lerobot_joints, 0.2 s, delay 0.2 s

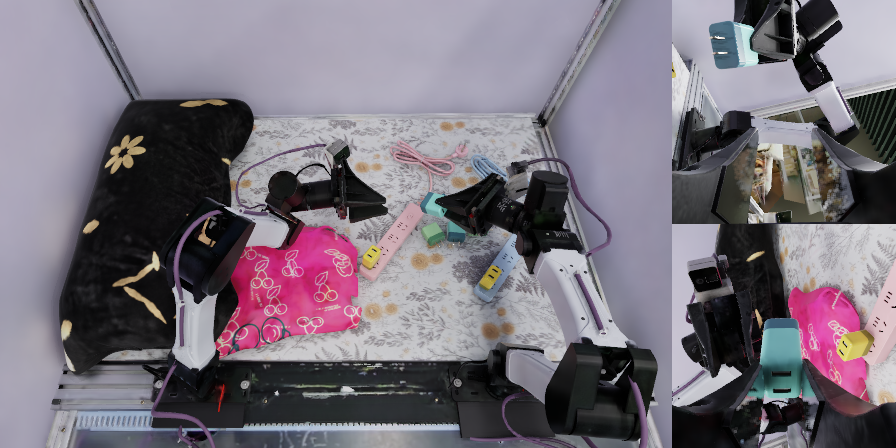R joints -6 64 42 -9 -45 58, 305 -193 225, 68 64 -36, -14 -36 -92, 27. L joints -31 116 58 78 56 -103, 298 -61 244, 2 -98 18, -9 17 98, 43. Camera -178 19 964, 51 1 -86, 0 -100 -1
{"right_j1.pos": -6.0, "right_j2.pos": 64.0, "right_j3.pos": 41.8, "right_j4.pos": -8.8, "right_j5.pos": -44.9, "right_j6.pos": 58.0, "right_grip.pos": 31, "left_j1.pos": -30.9, "left_j2.pos": 115.7, "left_j3.pos": 57.6, "left_j4.pos": 78.3, "left_j5.pos": 55.6, "left_j6.pos": -103.0, "left_grip.pos": 50}

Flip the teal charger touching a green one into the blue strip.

{"right_j1.pos": -6.3, "right_j2.pos": 74.8, "right_j3.pos": 60.0, "right_j4.pos": -53.6, "right_j5.pos": -3.3, "right_j6.pos": 35.6, "right_grip.pos": 14, "left_j1.pos": -30.6, "left_j2.pos": 115.5, "left_j3.pos": 56.9, "left_j4.pos": 80.6, "left_j5.pos": 56.5, "left_j6.pos": -103.7, "left_grip.pos": 51}
